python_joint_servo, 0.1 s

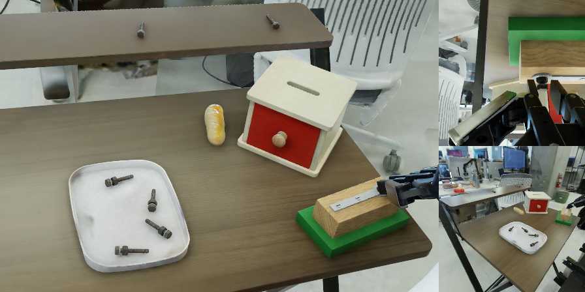R joints -18 31 -17 -126 103 135 -145, 538 -251 77, 68 27 -68, -37 93 0, 23. Camera -97 213 690, 74 -22 -63, -17 -98 15
arm.servo_j([-0.319, 0.533, -0.292, -2.198, 1.794, 2.357, -2.539])
arm.gripper.move(0.023)

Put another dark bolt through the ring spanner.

arm.servo_j([-0.317, 0.532, -0.291, -2.198, 1.794, 2.361, -2.535])
arm.gripper.move(0.040)
